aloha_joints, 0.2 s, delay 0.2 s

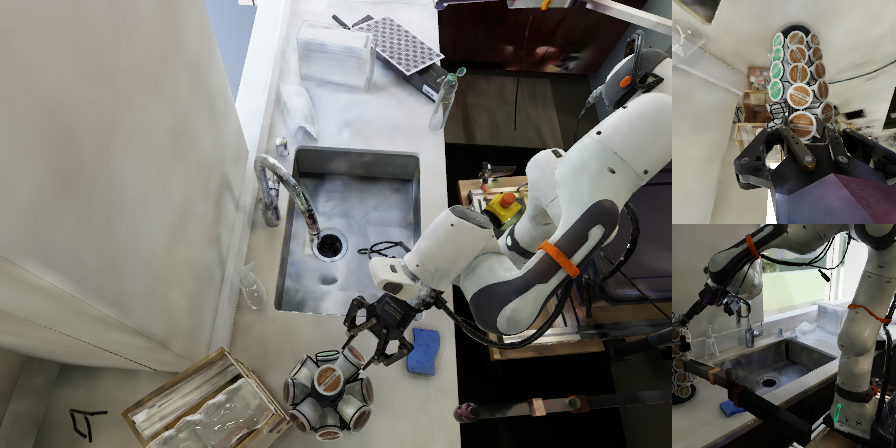R joints 17 -13 21 -140 48 172 -50, 508 338 319, 53 48 -69, -68 74 -1, 50. Camera 555 485 1162, -2 -45 -89, -100 3 0
[0.290, -0.221, 0.361, -2.440, 0.840, 2.995, -0.872, 0.56]

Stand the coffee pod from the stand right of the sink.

[0.285, -0.431, 0.327, -2.561, 0.843, 2.879, -0.859, 0.10]
